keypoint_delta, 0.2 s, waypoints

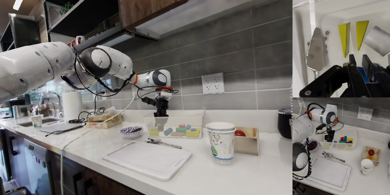R 60 224 826, -20 94 -27, 56 33 76, 17. Camera 268, -1 5 100, 99 11 0

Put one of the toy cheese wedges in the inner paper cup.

R497507502502501500507502507
